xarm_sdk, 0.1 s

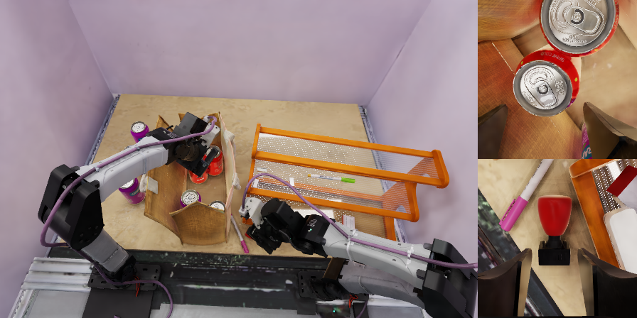R 127 -96 56, 30 50 -81, 87 -49 1, 45. L 338 140 124, 50 -10 -86, -50 -85 -18, 75. Camera -127 -15 860, 55 0 -83, 4 -100 2
right.set_servo_cartesian([127.4, -96.5, 55.6, 179.0, -35.6, 61.3])
right.set_gripper_position(427)
left.set_servo_cartesian([338.5, 140.3, 123.5, -167.9, -28.3, -36.2])
left.set_gripper_position(714)

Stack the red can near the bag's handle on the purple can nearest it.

right.set_servo_cartesian([135.7, -80.8, 30.7, 178.8, -37.6, 62.3])
right.set_gripper_position(429)
left.set_servo_cartesian([358.3, 130.5, 87.4, -167.9, -28.9, -36.3])
left.set_gripper_position(711)
